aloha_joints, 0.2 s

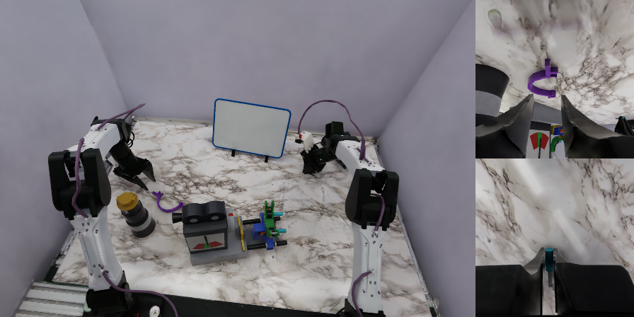R joints 0 143 121 -46 -29 -51, 545 -238 18, 31 49 -81, 85 -53 0, 10. L joints 14 125 101 -72 10 -53, 377 347 67, -6 -18 -98, 93 -37 1, 35. Camera -77 5 810, 63 4 -78, 9 -100 3
[0.247, 2.179, 1.767, -1.254, 0.183, -0.931, 0.40, 0.007, 2.503, 2.113, -0.799, -0.513, -0.898, 0.11]

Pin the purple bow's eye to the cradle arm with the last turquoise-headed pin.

[0.247, 2.179, 1.767, -1.254, 0.183, -0.931, 0.38, 0.007, 2.490, 2.140, -0.840, -0.511, -0.897, 0.00]
